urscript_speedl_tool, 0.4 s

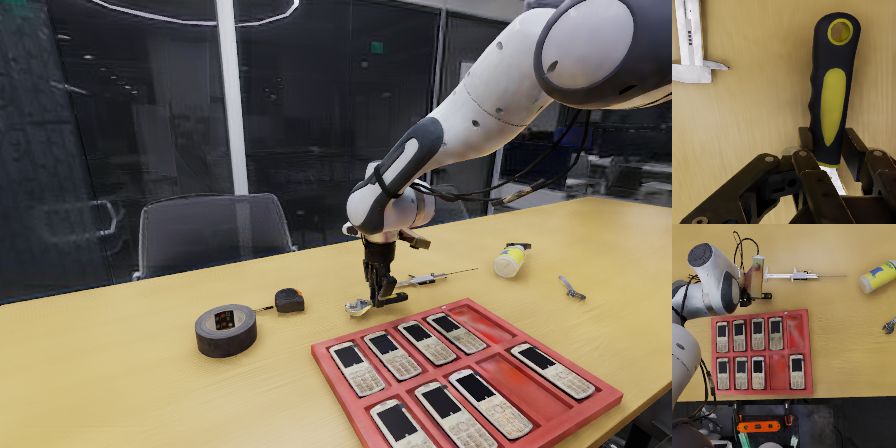R 104 439 721, 0 100 0, 33 0 -94, 25. Camera 473, 0 31 95, 100 0 0

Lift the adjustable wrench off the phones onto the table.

speedl(in_tool([-0.001, 0.001, 0.033, 0.00, 0.00, 0.00]), a=5)
rq_move(224)
